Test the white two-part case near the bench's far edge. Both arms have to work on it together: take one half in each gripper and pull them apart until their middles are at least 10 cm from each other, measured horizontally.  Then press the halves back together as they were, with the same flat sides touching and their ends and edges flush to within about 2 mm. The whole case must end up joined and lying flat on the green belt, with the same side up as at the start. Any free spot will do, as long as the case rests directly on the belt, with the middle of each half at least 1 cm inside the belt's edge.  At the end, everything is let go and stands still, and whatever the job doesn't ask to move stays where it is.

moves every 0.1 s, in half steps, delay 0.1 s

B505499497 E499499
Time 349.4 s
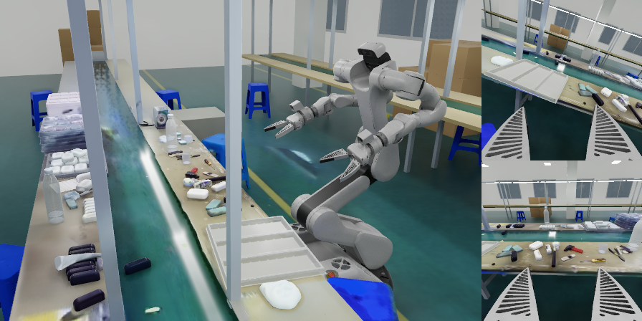C520 R535658770414535464462500592119e694618812 L589663650415539464451470582119e731617728 E500533

B510498499
B515497500
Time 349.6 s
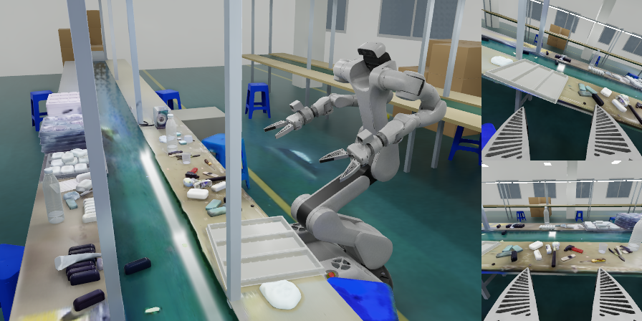C520 R535658770414535464462500592119e693618812 L589663650415539464451470582119e731617728 E500533

B518496500
B520495500
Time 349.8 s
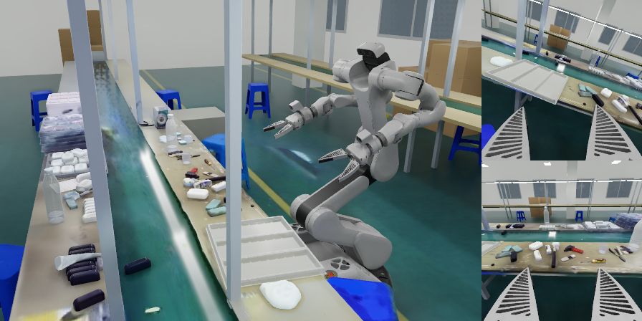C520 R533658770414535464462500592119e692619812 L587663649415539464451470582119e730617728 E500533

B521495500
B521495500
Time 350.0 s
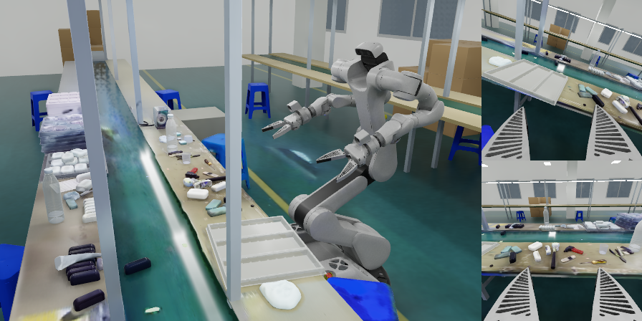C520 R531659769414536464462500592119e690619811 L585663649415539464451469582119e727617727 E500533

B521494500
B521494500
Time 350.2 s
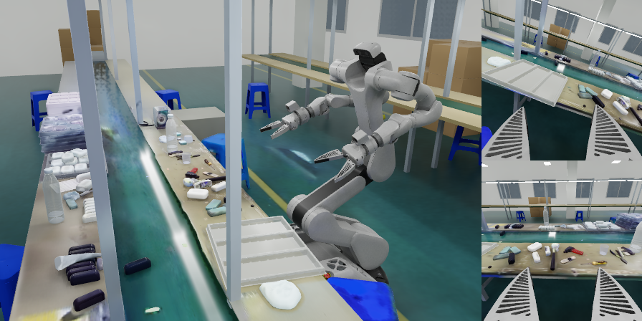C520 R529659768414536464462500592119e687619810 L583663648415539464451470582119e725617727 E500533

B521494500
B521494500
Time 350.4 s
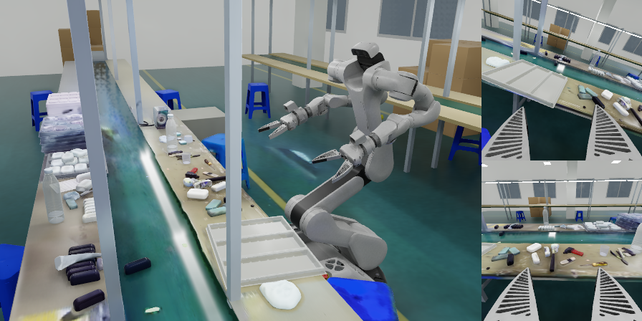C520 R526659768414536464462500592119e685619810 L581663648415539464451470582119e723617726 E500533

B521494500
B521494500
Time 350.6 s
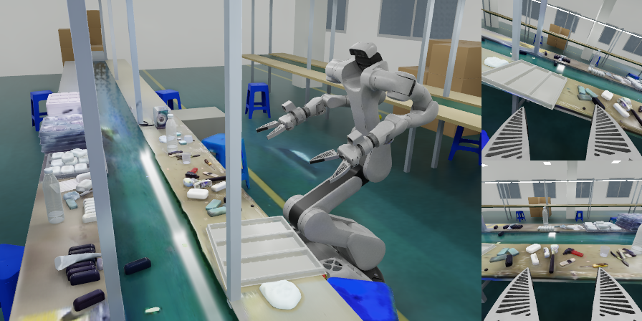C520 R524659768414536464462500592119e683619810 L578663647415539464451470582119e720617726 E500533

B521494500
B521495500
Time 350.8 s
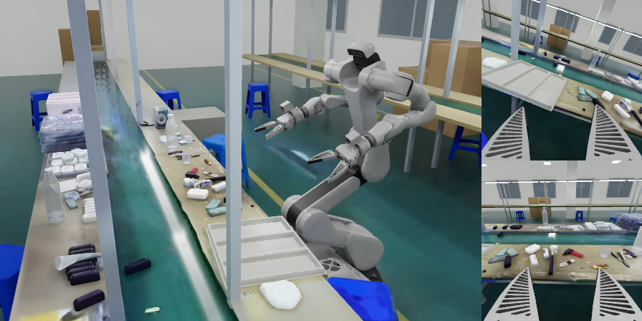C520 R522659767414536464462500592119e680619809 L576663647415539464451470582119e718617725 E500533

B521495500
B521495500
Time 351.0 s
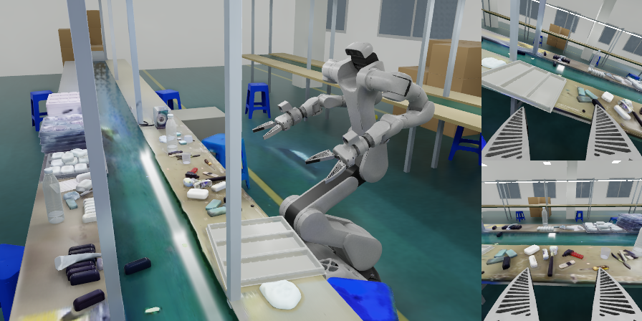C520 R519659767414536464462500592119e678619809 L573663646415539464451470582119e715617725 E500533

B521494500
B521494500
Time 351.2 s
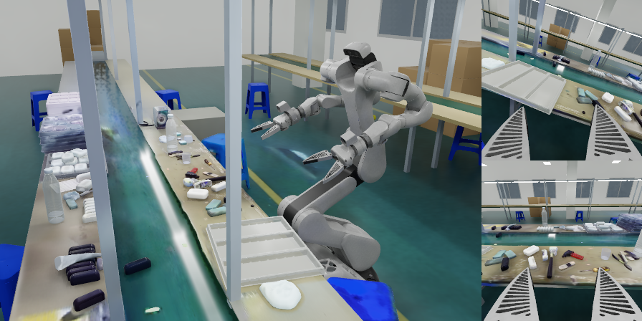C520 R517659766414536464462500592119e675619808 L571663646415539464451470582119e713617724 E500533

B521494500
B521494500
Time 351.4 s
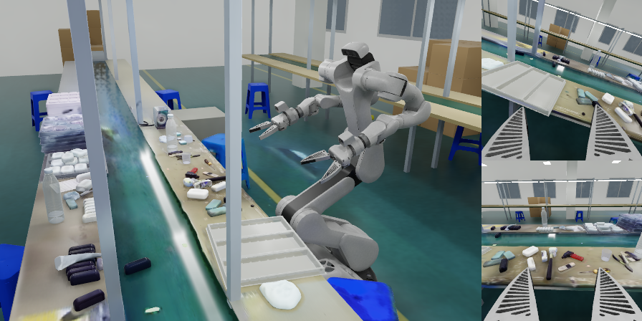C520 R514659766414536464462500592119e673619808 L569663645415539464451470582119e711617724 E500533

B521494500
B521494500
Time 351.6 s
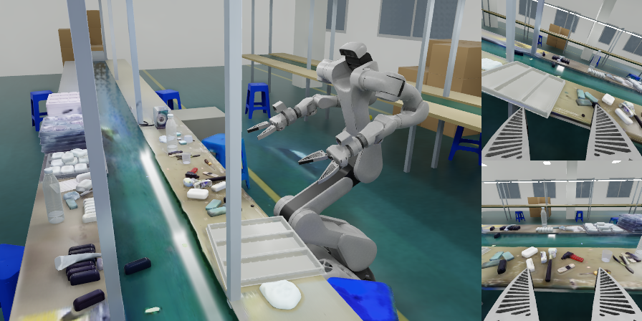C520 R512659765414536464462500592119e671619807 L566663645415539464451470582119e708617723 E500533

B521494500
B521494500
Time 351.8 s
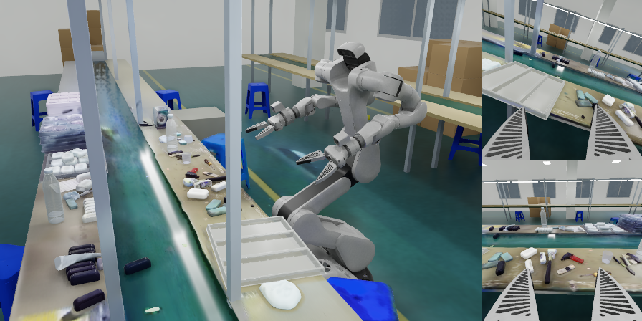C520 R510659765414536464462500592119e668619807 L564663644415539464451470582119e706617723 E500533

B521495500
B520495500
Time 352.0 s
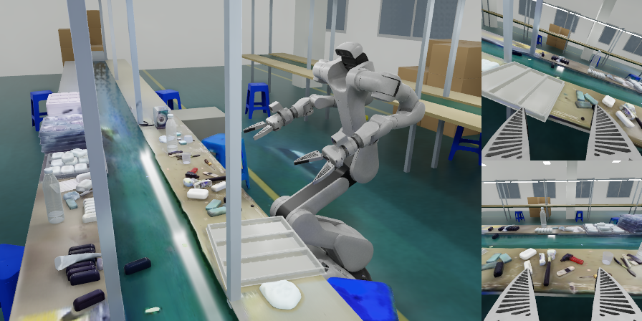C520 R507659764414536464462500592119e666619806 L561663644415539464451470582119e703617722 E500533

B520495500
B520494500
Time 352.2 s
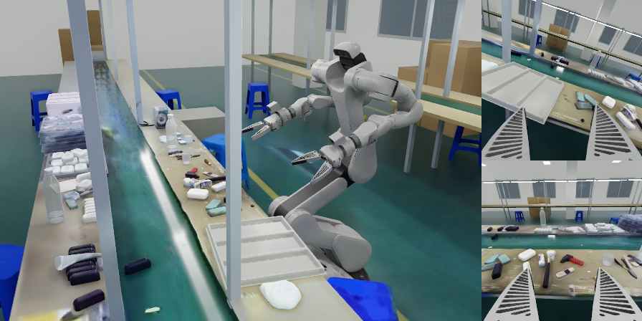C520 R505659764414536464462500592119e663619806 L559663643415539464451470582119e701617722 E500533

B521494500
B521494500
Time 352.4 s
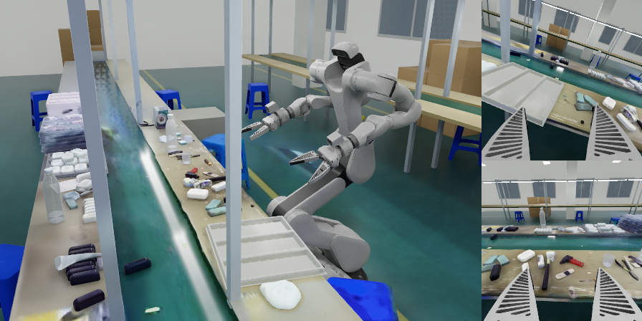C520 R503659763414536464462500592119e661619805 L557663643415539464451470582119e699617722 E500533

B521494500
B521494500
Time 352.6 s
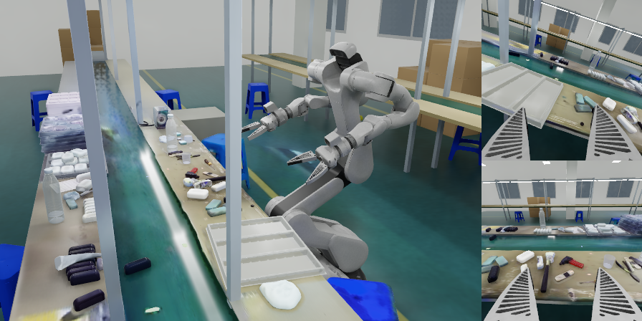C520 R500659763414536464462500592119e659619805 L554663642415539464451470582119e696617721 E500533

B521494500
B521494500
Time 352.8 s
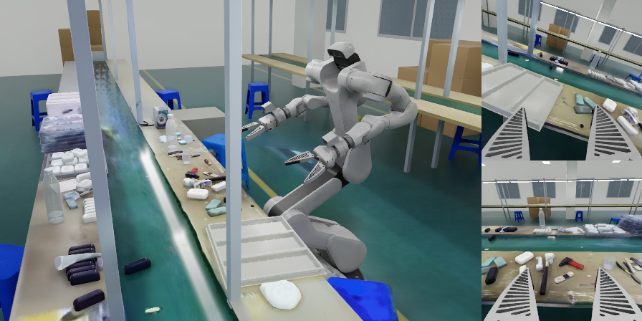C520 R498659762414536464462500592119e656619804 L552663642415539464451470582119e694617721 E500533

B521494500
B521494500
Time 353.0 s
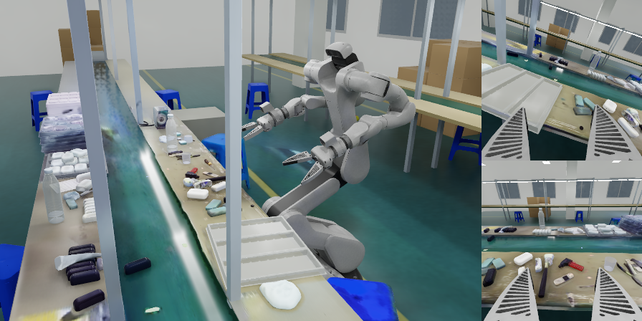C520 R495659762414536464462500592119e654619804 L549663642415539464451470582119e692617720 E500533

B521495500
B521495500
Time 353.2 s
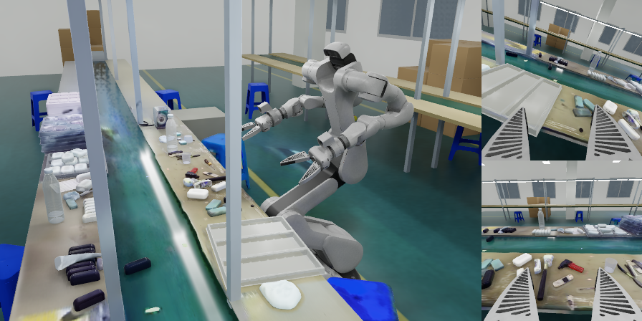C520 R493659762414536464462500592119e652619804 L547663641415539464451470582119e689617720 E500533

B521495500
B521494500
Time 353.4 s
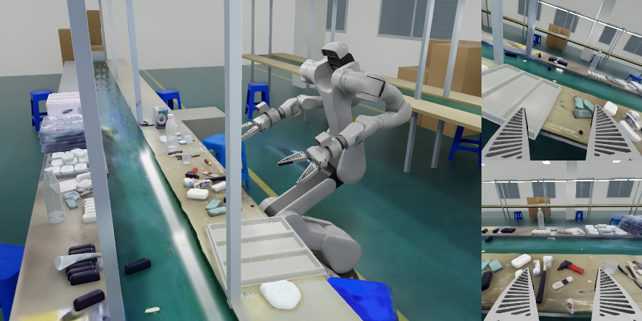C520 R491659761414536464462500592119e649619803 L545663641415539464451470582119e687617719 E500533

B521494500
B521494500
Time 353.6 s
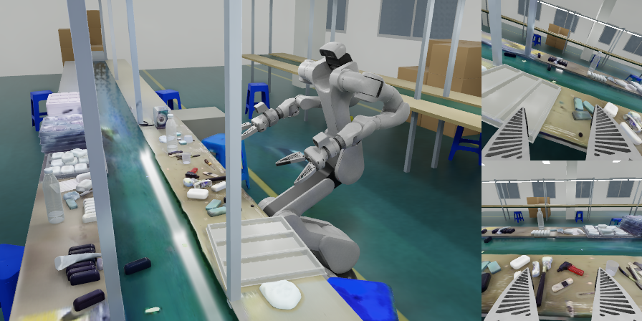C520 R488659761414536464462500592119e647619803 L542663640415539464451470582119e684617719 E500533

B521494500
B521494500
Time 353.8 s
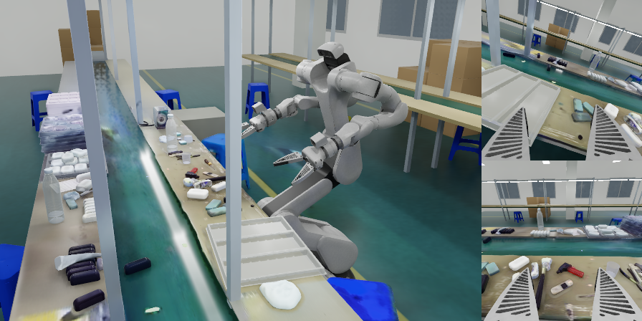C520 R486659760414536464462500592119e644619802 L540663640415539464451470582119e682617718 E500533

B521494500
B521494500
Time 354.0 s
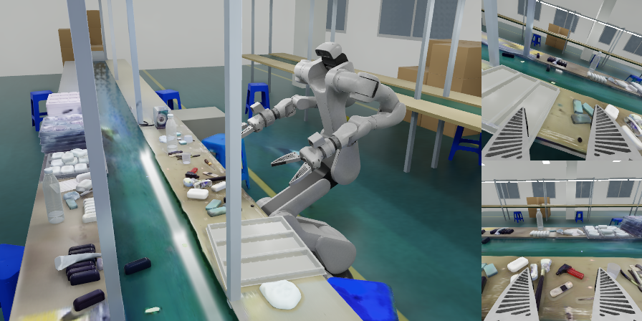C520 R483659760414536464462500592119e642619802 L538663639415539464451470582119e680617718 E500533

B521494500
B521495500
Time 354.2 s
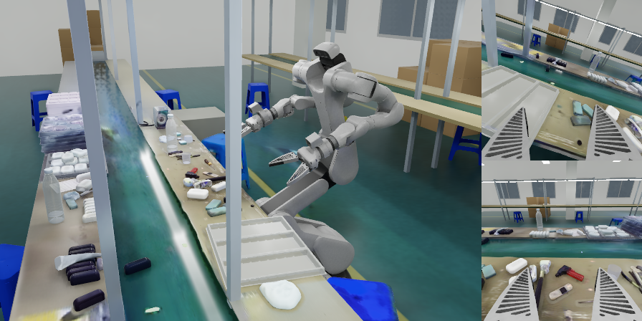C520 R481659759414536464462500592119e640619801 L535663639415539464451470582119e677617717 E500533

B521495500
B521495500
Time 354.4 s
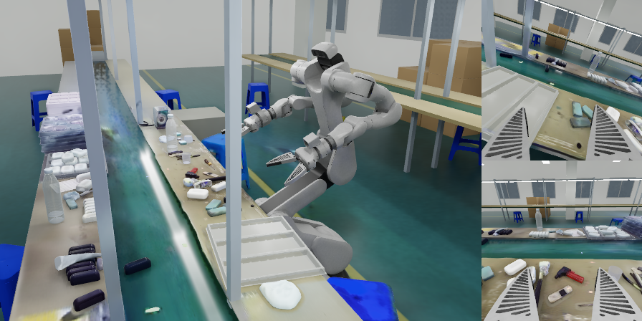C520 R479659759414536464462500592119e637619801 L533663638415539464451470582119e675617717 E500533

B521494500
B521494500
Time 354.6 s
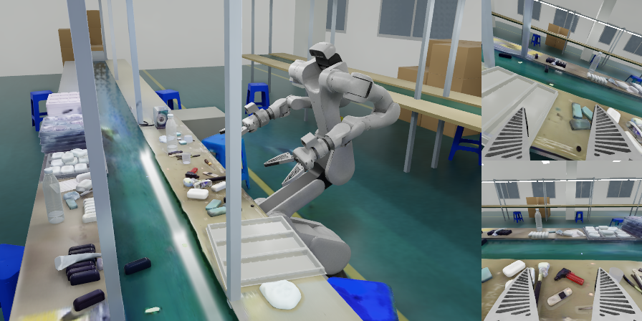C520 R476659758414536464462500592119e635619800 L530663638415539464451470582119e672617716 E500533

B521494500
B521494500
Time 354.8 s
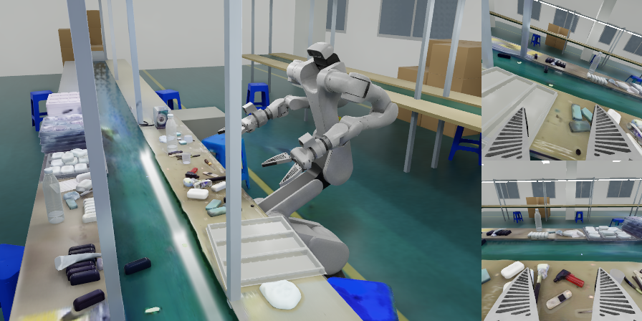C520 R474659758414536464462500592119e632619800 L528663637415539464451470582119e670617716 E500533

B521494500
B521494500
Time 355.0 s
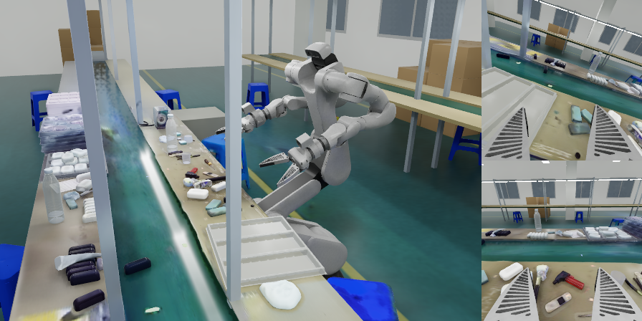C520 R471659757414536464462500592119e630619799 L526663637415539464451470582119e668617715 E500533

B521494500
B521494500
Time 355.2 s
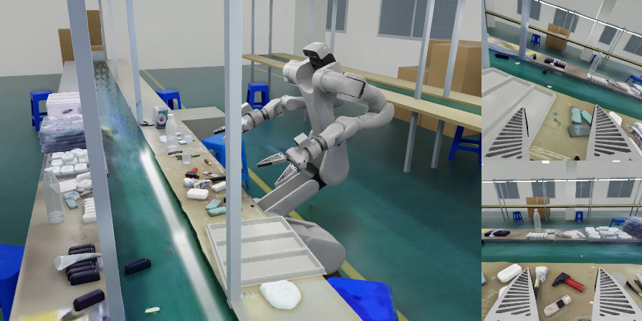C520 R469659757414536464462500592119e628619799 L523663636415539464451470582119e665617715 E500533

B521494500
B521495500
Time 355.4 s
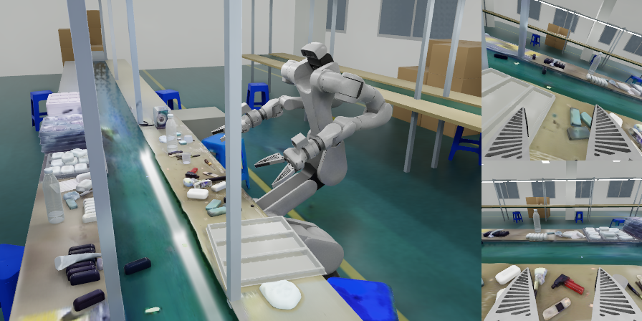C520 R467659756414536464462500592119e625619798 L521663636415539464451470582119e663617715 E500533

B521495500
B520495500
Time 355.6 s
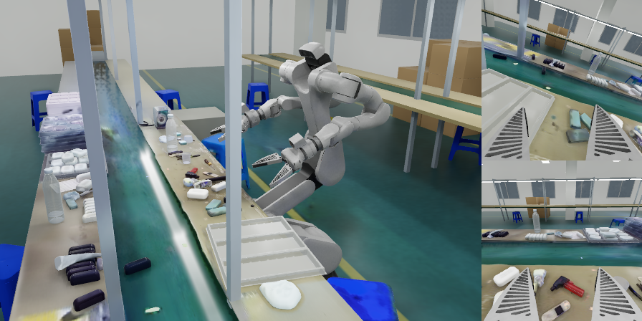C520 R464659756414536464462500592119e623619798 L518663636415539464451470582119e660617714 E500533

B520494500
B520494500
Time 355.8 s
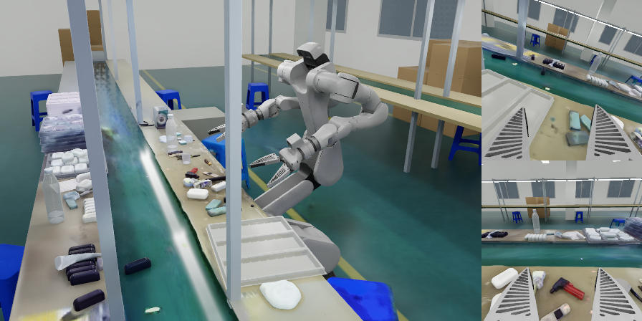C520 R462659755414536464462500592119e620619797 L516663635415539464451470582119e658617714 E500533

B521494500
B521494500
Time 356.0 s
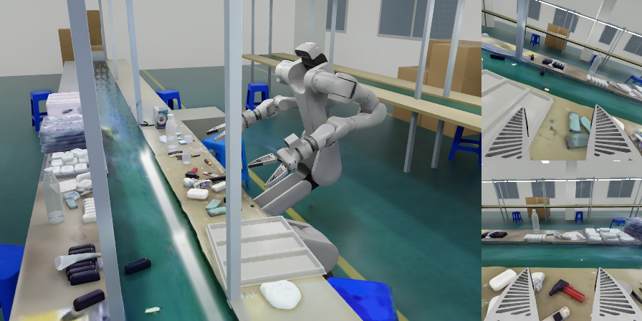C520 R460659755414536464462500592119e618619797 L514663635415539464451470582119e656617713 E500533

B521494500
B521494500
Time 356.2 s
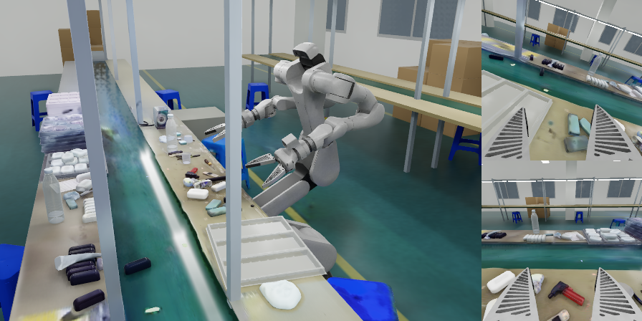C520 R457659755414536464462500592119e616619797 L511663634415539464451470582119e653617713 E500533

B521494500
B521494500
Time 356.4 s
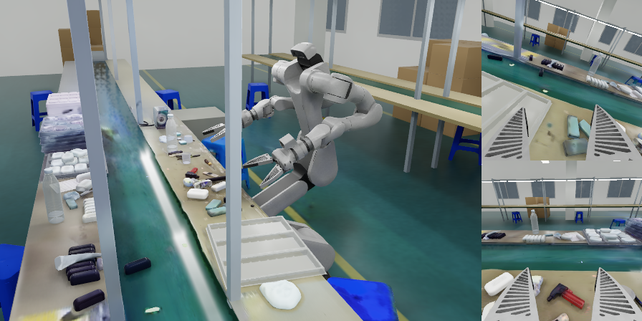C520 R455659754414536464462500592119e613619796 L509663634415539464451470582119e651617712 E500533

B521495500
B521495500
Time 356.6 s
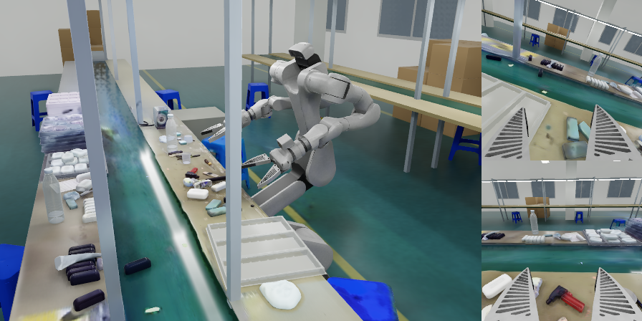C520 R452659754414536464462500592119e611619796 L506663633415539464451470582119e649617712 E500533

B521495500
B521494500
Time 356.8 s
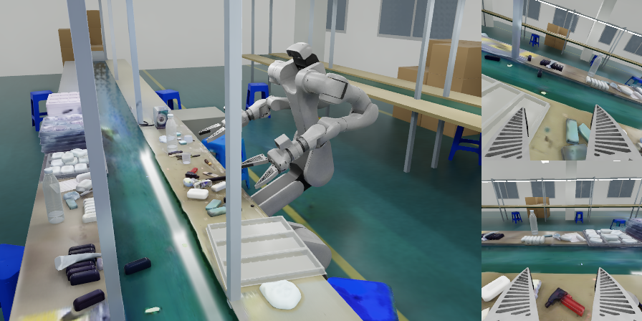C520 R450659753414536464462500592119e609619795 L504663633415539464451470582119e646617711 E500533

B521494500
B521494500
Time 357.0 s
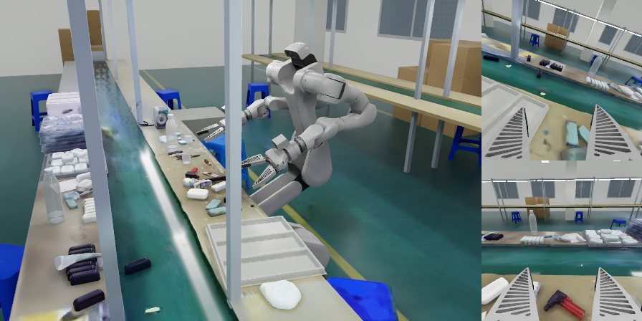C520 R448659753414536464462500592119e606619795 L502663632415539464451470582119e644617711 E500533

B521494500
B521494500
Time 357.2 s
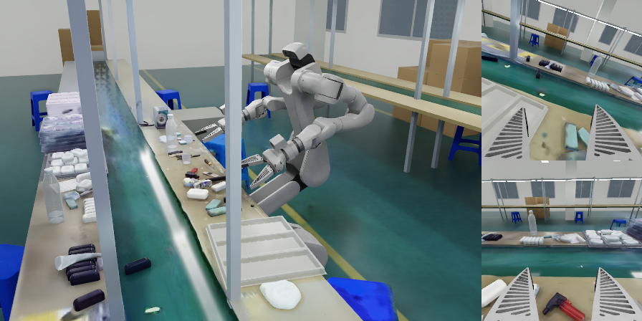C520 R445659752414536464462500592119e604619794 L499663632415539464451470582119e641617710 E500533

B516495500
B511496500
